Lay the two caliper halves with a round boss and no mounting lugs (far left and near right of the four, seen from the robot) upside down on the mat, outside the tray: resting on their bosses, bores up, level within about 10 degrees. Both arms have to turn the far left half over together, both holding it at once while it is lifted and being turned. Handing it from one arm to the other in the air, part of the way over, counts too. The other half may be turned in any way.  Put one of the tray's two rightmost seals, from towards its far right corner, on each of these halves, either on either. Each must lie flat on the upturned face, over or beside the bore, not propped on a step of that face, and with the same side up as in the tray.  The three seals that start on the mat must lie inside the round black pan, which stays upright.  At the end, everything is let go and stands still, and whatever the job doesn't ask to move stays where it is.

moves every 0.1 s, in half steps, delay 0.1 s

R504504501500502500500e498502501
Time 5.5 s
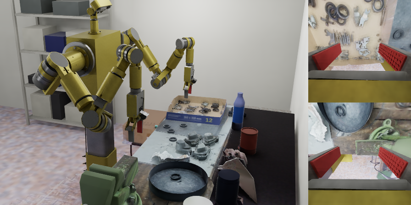C520 R480667588498600500467499406084e439638572 L553692792499600500467500406083e517662817

R513520500499508498500e493510498
R525534499500514494500e486518497
R538550494497520492500e480526497
R549562488496524489500e473530497
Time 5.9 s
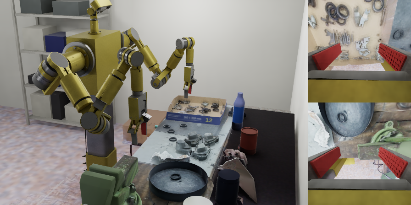C520 R486671588504600500459502409084e437641572 L554692792499600500467500406083e517662817

R557572481494526483500e467538497
R564578472491528480500e461540497
R568580465490526478500e459540498
R568580458487522475500e452542498
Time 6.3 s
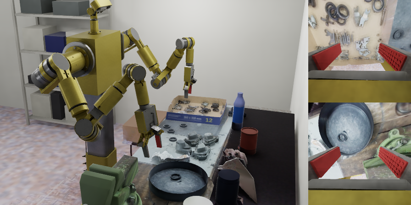C520 R502684584520598494442507419084e430648572 L554692792499600500467500406083e517662817

R567576456484518474500e451542499
R563572458482512473500e447540500
R558562466481504471500e445538501
R552554479482498473500e443534502
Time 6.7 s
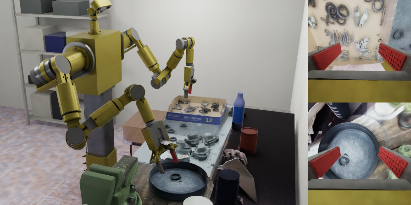C520 R519698575541589479434513426084e420657572 L554692792499600500467500406083e517662817

R545546494482494475500e448530502
R536538510484488474500e448526502
R527534526487484477500e448522502
R519532536489484483500e456518503
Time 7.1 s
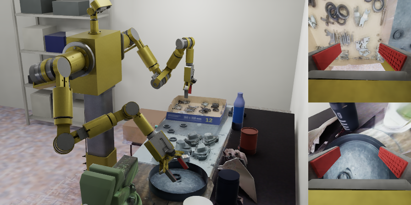C520 R530704575562574472442518420084e409663572 L554692792499600500467500406083e517662817

R511528543491484486500e465514504
R505524543492484490500e469512503
R500522534493486494500e477508502
R497516520497492497500e485504501
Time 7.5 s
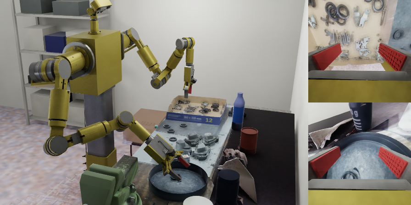C520 R534707584573564476455520413084e402666573 L554692792499600500467500406083e517662817

R494514507e494502500
R494512502
R496510501
R496510499
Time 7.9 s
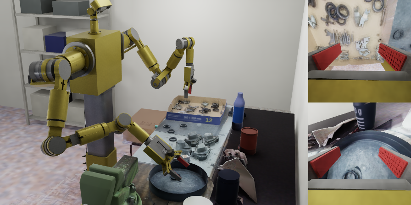C520 R534707585575562478457520412084e400666573 L554692792499600500467500406083e517662817

R496508499
R496508501
R498506501
R498504501
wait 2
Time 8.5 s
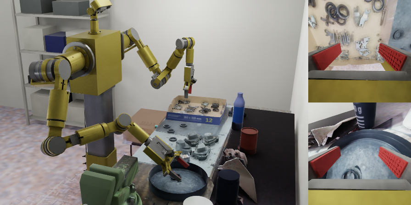C520 R534708585574563478457520412084e400666573 L554692792499600500467500406083e517662817

hold
R505498502499500498500e501500502
R520490514500496494500e504504505
R540482532500492487500e509508512
R556474548499488479500e513514519
R568466569497484475500e515516524
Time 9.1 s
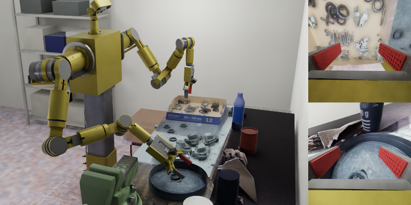C520 R540706590580557481462522410084e402668575 L554692792499600500467500406083e517662817

R570462592497478474500e524518530
R570456617496472472500e523520534
R562458641494466472500e527520539
R551460669494460472500e528520541
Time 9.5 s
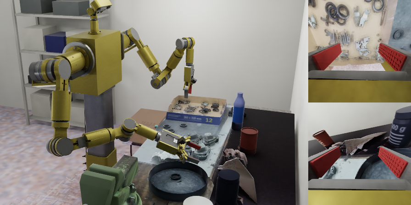C520 R555696613592538496485525404084e406672581 L554692792499600500467500406083e517662817

R531468691495456474500e530518542
R510480709492450477500e531516544
R487496720489446483500e530516547
R463510720489446487500e530514548
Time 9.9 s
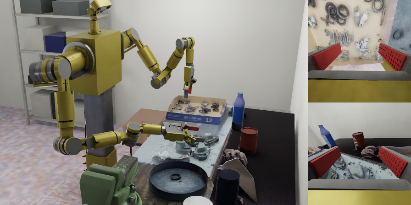C520 R560691656593521529525518405084e413675590 L554692792499600500467500406083e517662817

R442526713488446490500e530510547
R425540698487448494500e528508543
R416550673486450497500e525506540
R411554647487454500500e522504537
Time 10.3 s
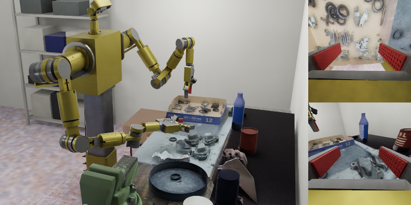C520 R546697701575520563563507422084e419677600 L554692792499600500467500406083e517662817

R415556618486462503500e520502531
R428550588485470501500e516502526
R447536560490478502500e511500519
R471522532494488502500e506500511
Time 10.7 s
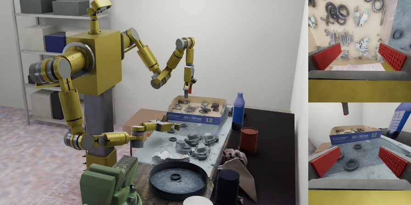C520 R529709725555528579582501442084e422678606 L554692792499600500467500406083e517662817

R491506510e501500504
hold
hold
hold
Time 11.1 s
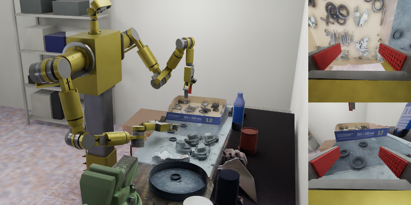C520 R526711728552530580584500445084e423678608 L554692792499600500467500406083e517662817

hold
R498510501500500500481
R496522499500500500481
R496524499502500499486e465524538
R496524501e466522540
R500512500
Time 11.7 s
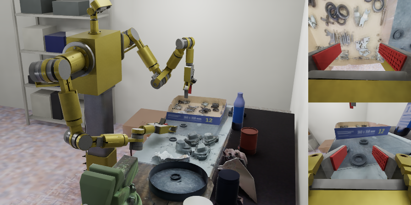C520 R525715728552529580584500446061e419681612 L554692792499600500467500406083e517662817

R500508500
R500510500
R500512500
R500512500
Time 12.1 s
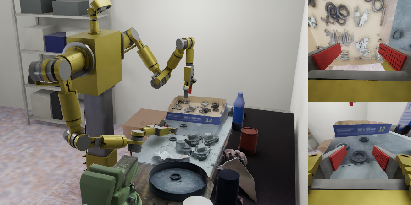C520 R525717728552529580584499446062e416683616 L554692792499600500467500406083e517662817

R501506502500500500477e491506516
R501500502500500500477e493504511
R500498500500500500484
hold
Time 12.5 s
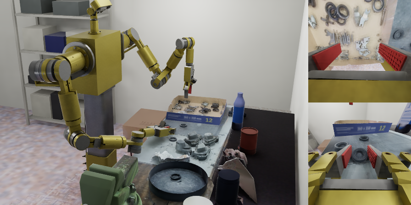C520 R525718728552529580584500445037e415683618 L554692792499600500467500406083e517662817

hold
hold
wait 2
R500488500
R500476500
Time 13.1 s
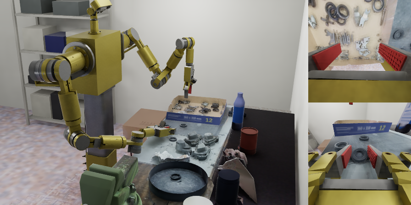C520 R525718728552529580584500445038e416683617 L554692792499600500467500406083e517662817

R500474500
R500474500
R500474500
R500472500e501498496
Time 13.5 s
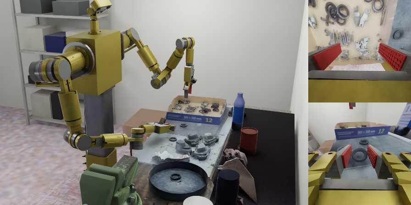C520 R525713728552529580584501445038e418682613 L554692792499600500467500406083e517662817

R499484498e494504507
R502496499
R500500500
hold
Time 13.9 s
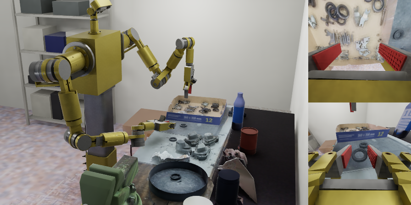C520 R525710728552529580584500446038e418682613 L554692792499600500467500406083e517662817

hold
R512490493502504499500e500500500
R545462473508516493500e493504505
R587430441514530486500e485508512
R616410398517544483500e478510521
R632406348517556481500e471514526
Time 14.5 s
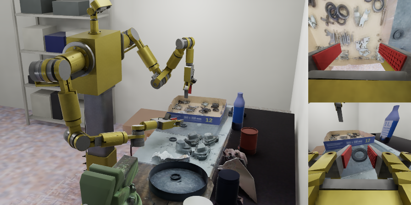C520 R539699718567519572573498432038e416683615 L554692792499600500467500406083e517662817

R628420296516566486500e468514529
R608446248512572493500e463514533
R573482216511576500500e462512531
R530520204507578508500e462510535
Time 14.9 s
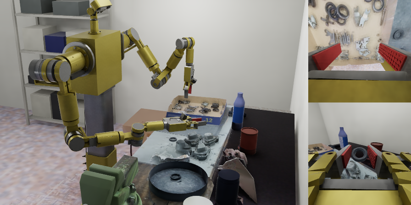C520 R563684677593506536536499407038e409685620 L554692792499600500467500406083e517662817

R485556209502574516500e461510538
R447582238504566524500e462506535
R422592280504556528500e467504531
R415586331505544526500e473502525
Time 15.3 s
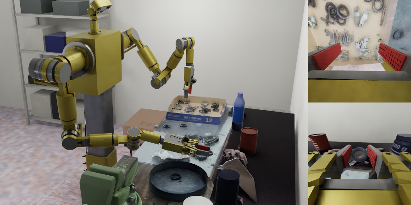C520 R559697608595520476475502403038e400687628 L554692792499600500467500406083e517662817

R425568383505532519500e479502518
R453540436502518512500e488500513
R482514479501506504500e496500506
R497502497
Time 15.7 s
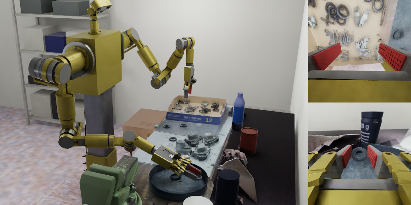C520 R546710586585533458455500411038e397688632 L554692792499600500467500406083e517662817

hold
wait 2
R500508500
R500516500
R500520500e497502474
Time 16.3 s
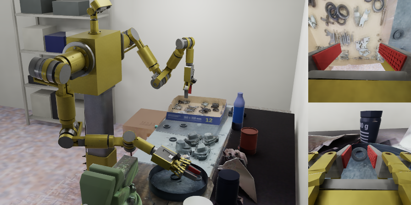C520 R546710586585532458455501411038e396688632 L554692792499600500467500406083e517662817

R500518500e496502465
R500514500
R500512500
R500510500
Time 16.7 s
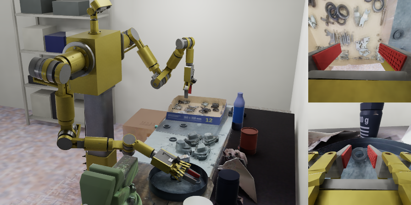C520 R546714586584533458455501411038e396688628 L554692792499600500467500406083e517662817

R500510500e499500475
R499506498500500500519e499500475
R500500500498498501519
R500498500500500500513
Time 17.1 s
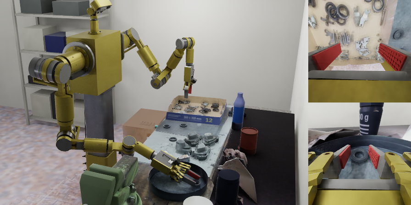C520 R546716585584533458455501411049e395688625 L554692792499600500467500406083e517662817

hold
hold
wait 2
R500488500
R500476500
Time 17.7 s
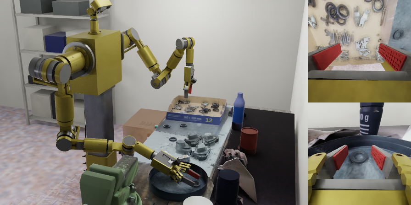C520 R546716585584533458455501411055e395688625 L554692792499600500467500406083e517662817

R503472501500500500509
R503472501500500500509
R500472500500500500507e500498477
R500472500e501498474
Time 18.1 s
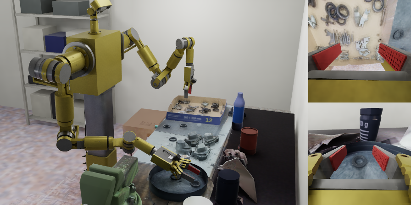C520 R546710586584533457455501411062e396688624 L554692792499600500467500406083e517662817

R503484501
R501496502
hold
hold
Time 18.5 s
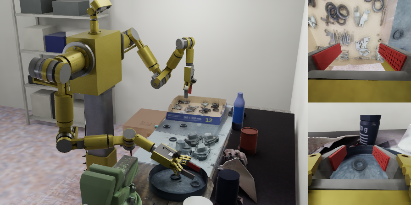C520 R546707586584533457455501411062e396688621 L554692792499600500467500406083e517662817

R509494512499496498500e502500499
R534480552499486492500e509498497
R560464606499474485500e520498497
R577448659499462481500e529496498
R578440708499450479500e537494497
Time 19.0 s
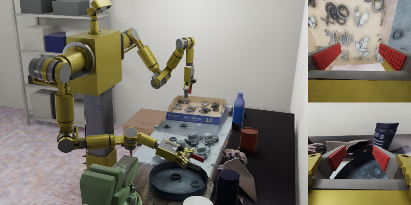C520 R555701603592526471469504405062e399687621 L554692792499600500467500406083e517662817

R562442752499440479500e543492495
R534452786500432483500e547490495
R496470804498428488500e550488497
R452492805495424493500e550486497
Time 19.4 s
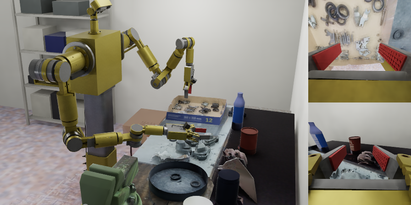C520 R566690661598512518518505402062e408686620 L554692792499600500467500406083e517662817

R411518788491424499500e548486497
R382544754489428506500e544486499
R366564711487434511500e542484499
R364574658483444511500e536486500
